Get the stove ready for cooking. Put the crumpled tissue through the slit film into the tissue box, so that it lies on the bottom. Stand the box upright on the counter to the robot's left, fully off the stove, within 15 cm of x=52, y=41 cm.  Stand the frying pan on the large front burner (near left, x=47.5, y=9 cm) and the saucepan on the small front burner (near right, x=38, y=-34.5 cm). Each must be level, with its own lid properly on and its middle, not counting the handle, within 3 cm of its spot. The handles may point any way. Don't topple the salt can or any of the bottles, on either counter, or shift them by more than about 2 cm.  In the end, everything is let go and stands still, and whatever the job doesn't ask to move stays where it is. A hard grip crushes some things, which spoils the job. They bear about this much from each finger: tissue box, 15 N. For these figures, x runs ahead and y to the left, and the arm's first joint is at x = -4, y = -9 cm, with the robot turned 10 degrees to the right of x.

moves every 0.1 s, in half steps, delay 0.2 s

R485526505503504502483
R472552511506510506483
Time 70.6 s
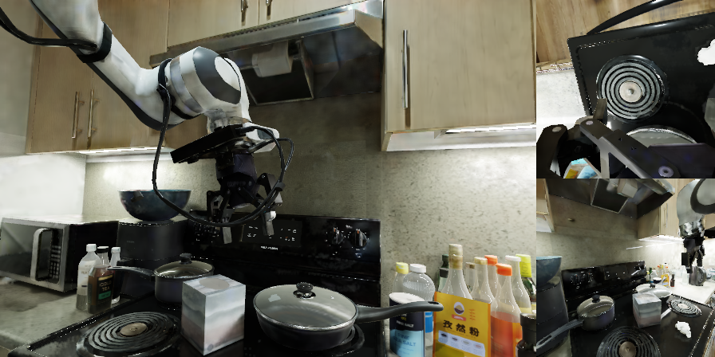C496 R491521365520597484417525550088e423436270

R460572515509512508485
R452586520511514509495
R449590520511516509500
R449586517511516509500
R449586517511518509500
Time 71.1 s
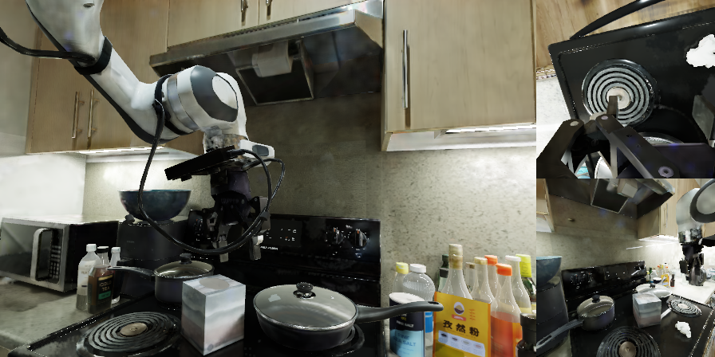C496 R487531367515598486419520554070e424436272

R449584517511518509500
R451582518512518507500
R451584518514518509500
R449584517512516510500
R452580517511516509500
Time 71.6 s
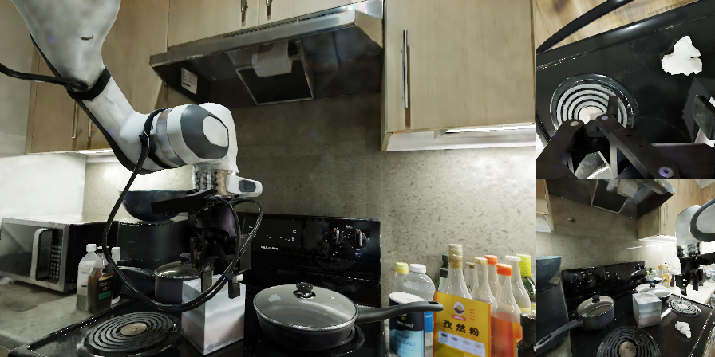C496 R478546370509599491423513563070e426435275

R464558513507512507500
R468550513507512504500
R471542512507510504500
R472538511507510504500
R473534509507510504500
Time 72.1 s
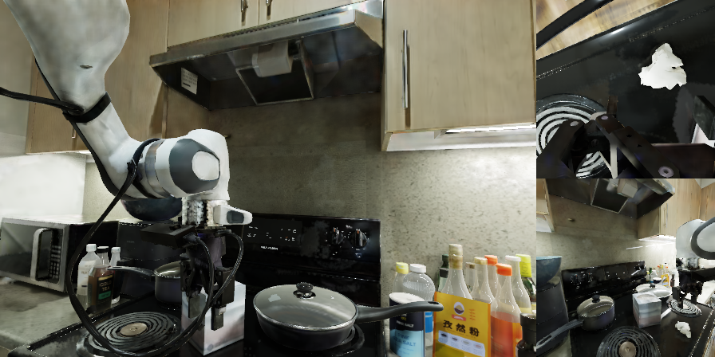C496 R472559373504600495427506568070e428434280

R479530508507508504500
R481524507505508503500
R482522505505506503500
R481520507505506503500
R481520507505506503500
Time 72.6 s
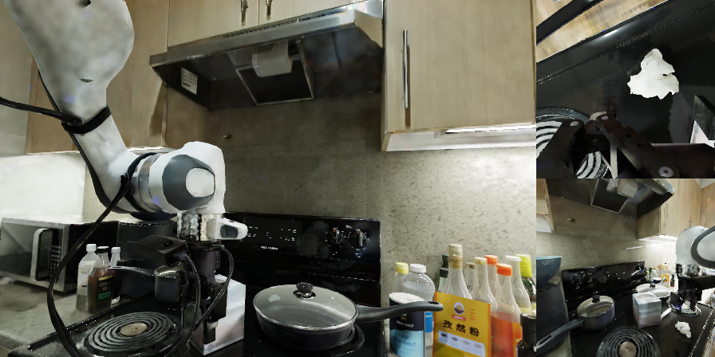C496 R469564374502600497430503571070e430434283

R482518505505506503500
R485514505503506502500
R489508503
R491504504
R492502505
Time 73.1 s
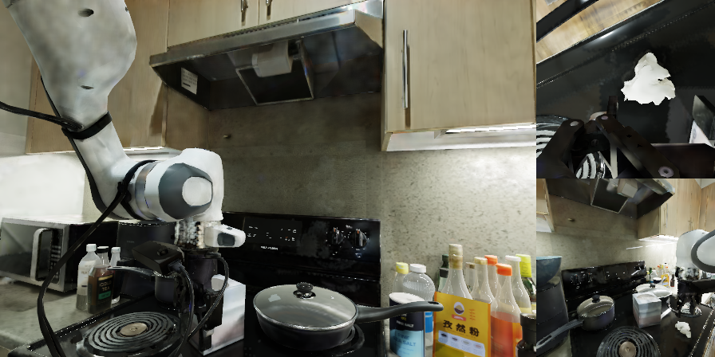C496 R467567374500600498431501572070e431434284

R492502505
R491502504
R492502502
R496502500
hold
hold
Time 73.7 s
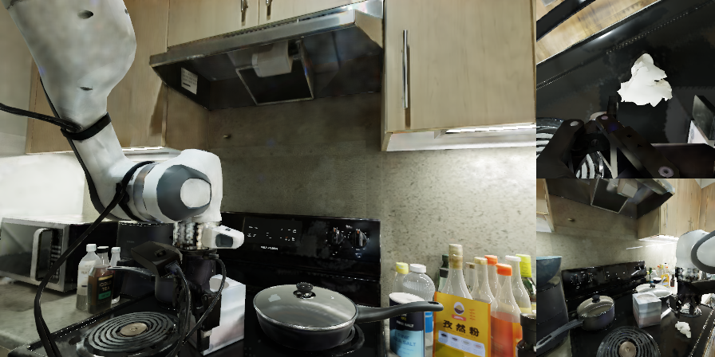C496 R466568375500600499432501573070e431434285

hold
hold
R507510504
R512522510
R511542509
R510558506
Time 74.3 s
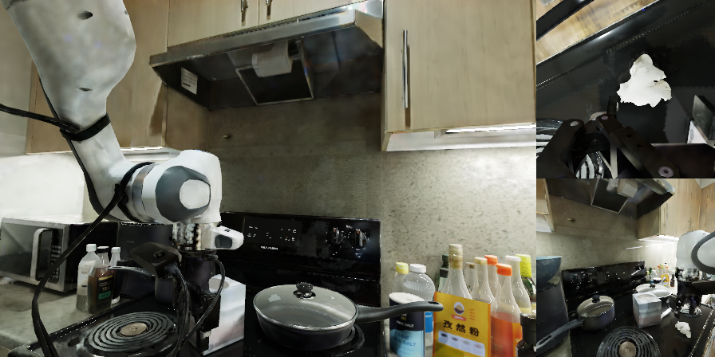C496 R466568375500600500432500574070e431434285

R510570504
R509574501
R509560501
R510546499
R512528500
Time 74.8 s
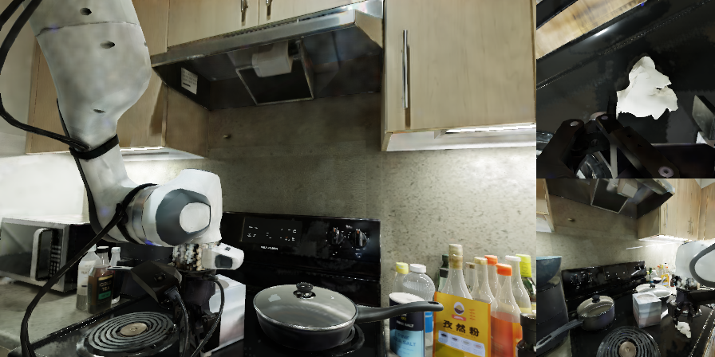C496 R466578376500600501433499574070e435435293

R512516500
R512506500
R512502500
R512502500498498499460
R512502500498498499460
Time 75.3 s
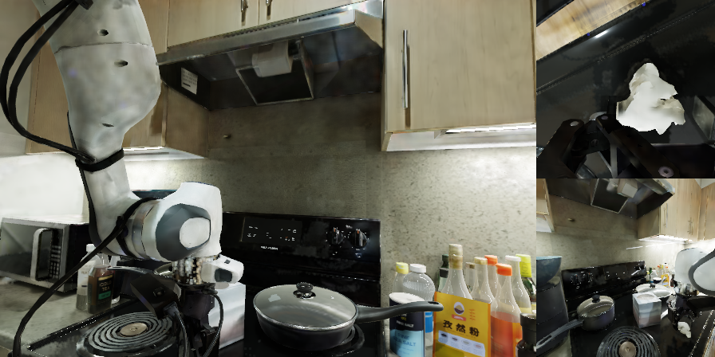C496 R466583376499600500433499574070e437436298

R512502500498498499460
R511502502499498497460
R509502501498498499460
R506502502498498499460
R503500502498500499460
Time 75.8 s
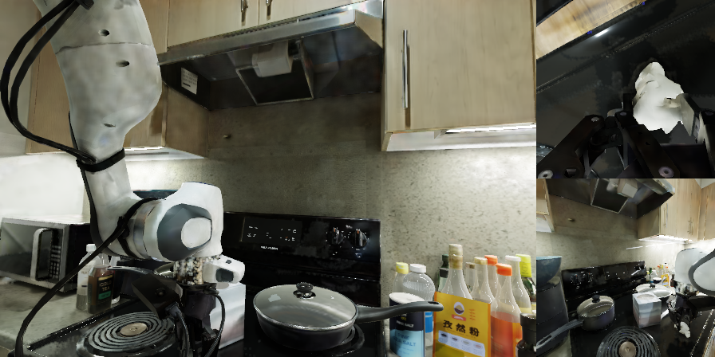C496 R467583376500600500432500574046e437436298

R502500501500500500460
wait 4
R498466499
R498434499
R498404506
R499384513
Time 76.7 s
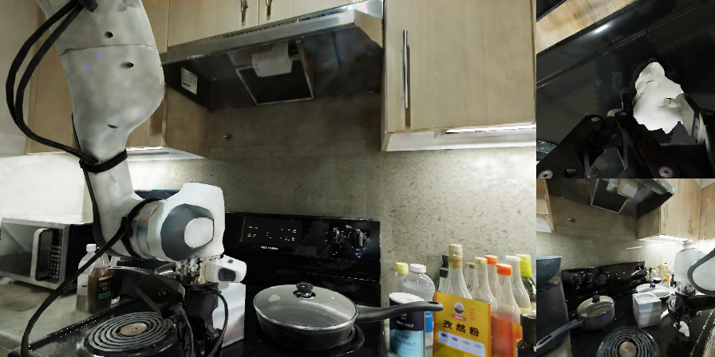C496 R468582377500600500432500573046e437436298

R500376526
R500376538
R499374554
R499370566
R493394560
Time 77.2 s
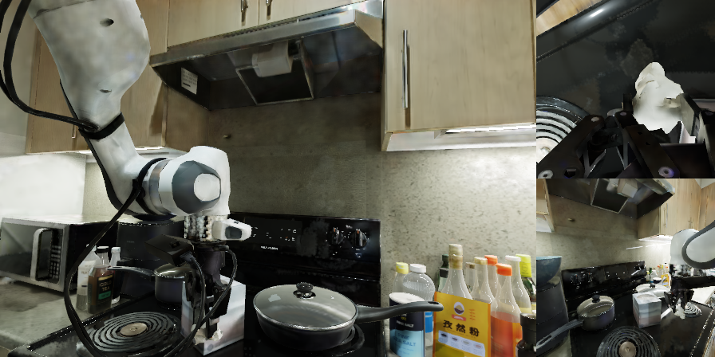C496 R470563382502600500432501573046e433434288

R487420551
R480450558
R475470574
R475486562495500504490
R476494572495498504490
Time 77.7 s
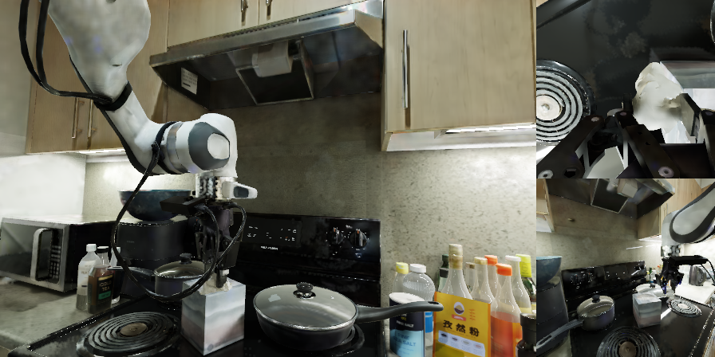C496 R472545393502600502433500574046e432434288

R478494576495498504490
R479492579495498504490
R480492570
R480494561
R482494550
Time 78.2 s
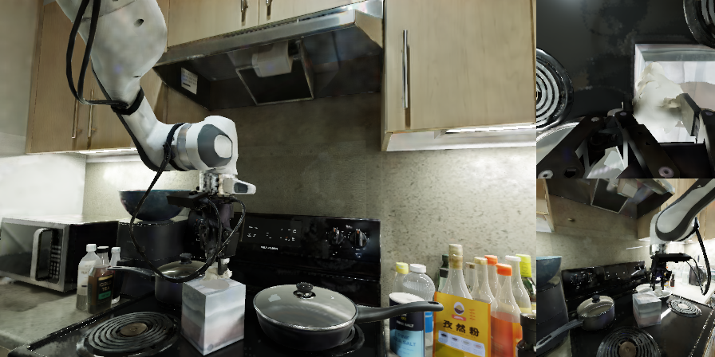C496 R470543406501600502433499574046e435435296

R482494543
R485494535
R484494530
R484494525
R483494523
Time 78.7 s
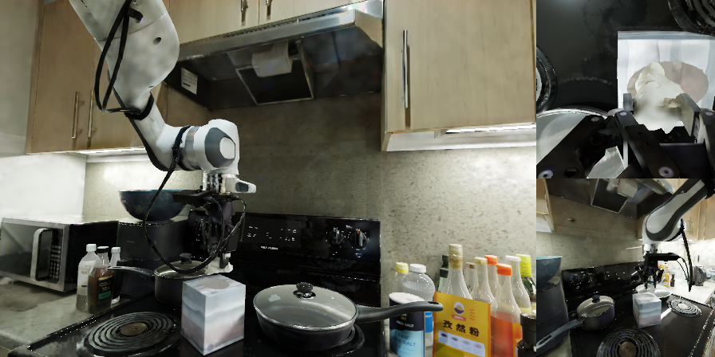C496 R470542414500600501433499574046e438437304

R482496522
R483496520
R482496514
R483498508
R483498504
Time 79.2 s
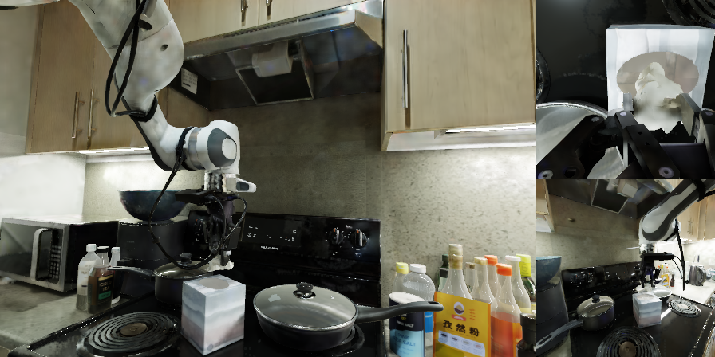C496 R469542418500600501433499574046e439438307

R483498501
R484496499
R484496499
R486496500
R490498501
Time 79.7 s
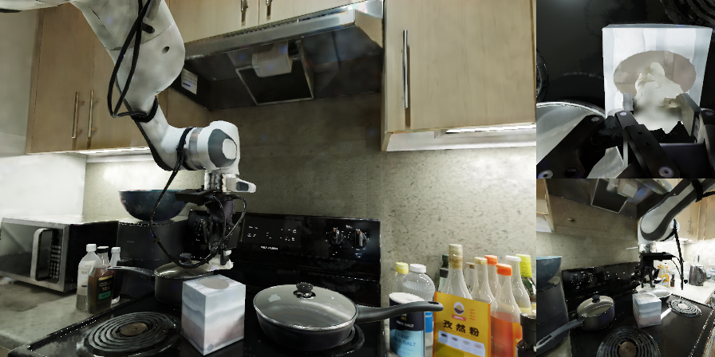C496 R469542419500600500432500574046e440438307

hold
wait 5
R498524503
R494548506
R496564507
R495570508
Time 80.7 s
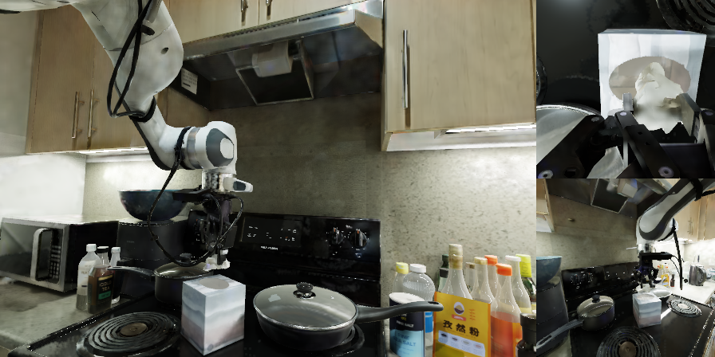C496 R467542419500600499432501573046e440438308

R496572507
R497566505
R498554503
R496550500
R494558498
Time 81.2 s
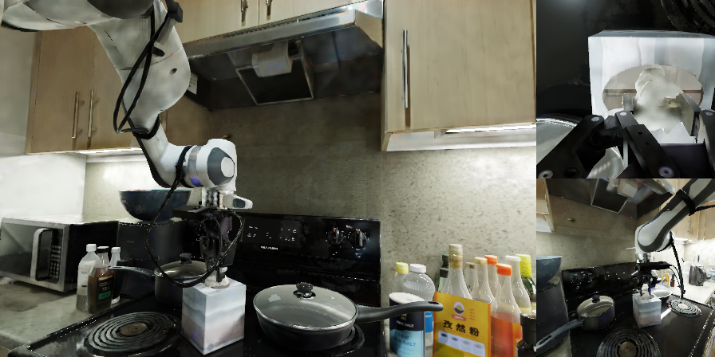C496 R467552420500600498432502573046e442440313

R493566496
R492570495
R492574495
R492570495
R492570495
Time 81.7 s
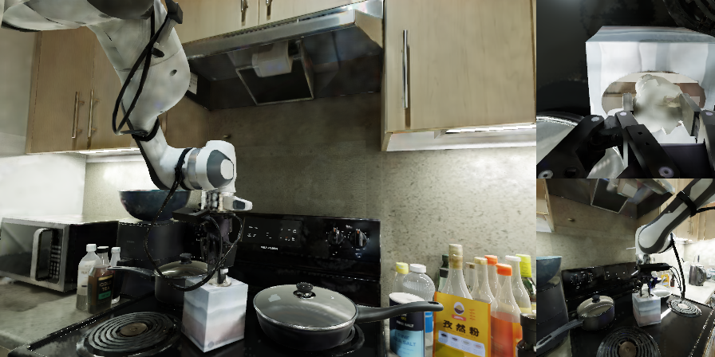C496 R467554420501600499432501573046e442440313

R492568495
R492562495
R493556493
R497538498
R499518502
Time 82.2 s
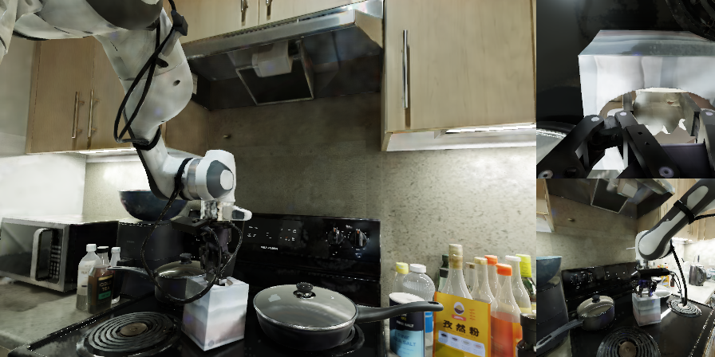C496 R467561420500600498432502573046e443441316

R499506502506500499490
R500500500506500499514
R500500500506500499509
R499500497506500499509
R499500494
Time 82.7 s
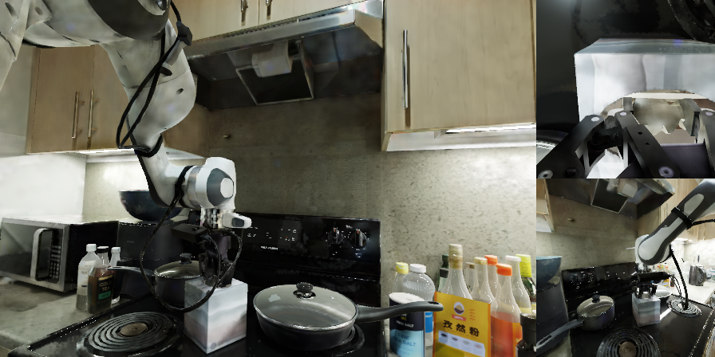C496 R466564420499600498432501573049e443442318

R499498494
R499496494
R500496496
R499496497
hold
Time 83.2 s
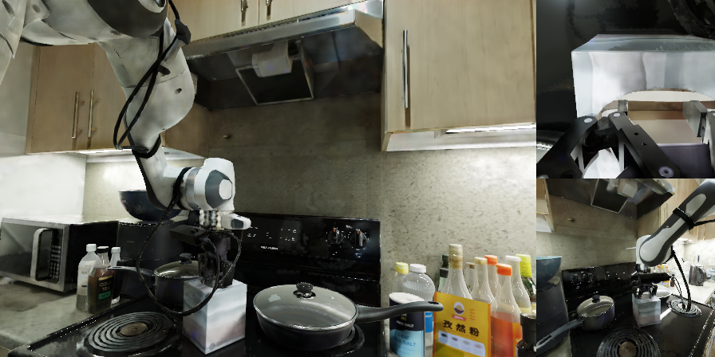C496 R466565420500600500432500573055e443442317

hold
hold
hold
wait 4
R501494503500500500486
R499486502500500500486
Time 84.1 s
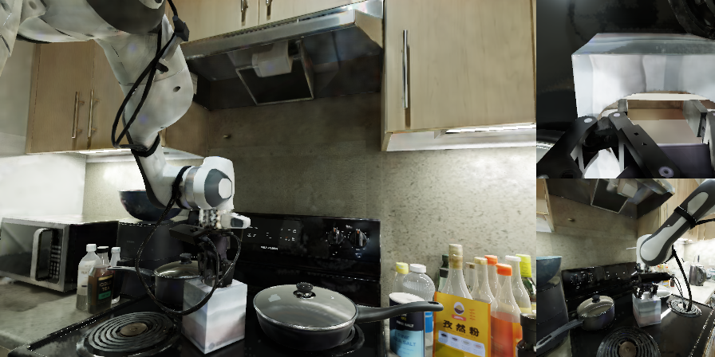C496 R466564419500600500432500573055e443442316

R499474502500500500477
R499464502500500500486
R500446500497500501474
R498430496496500502482
R498416496496500502489
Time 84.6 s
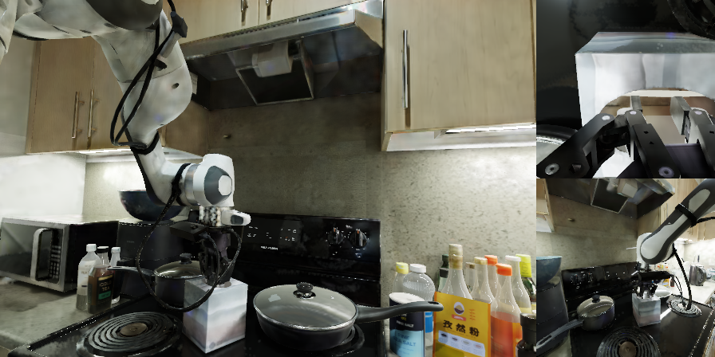C496 R467561420501600501432500573029e442441315

R495408497
R495422497
R493440496
R492466497495456504529
R492484497495414504529
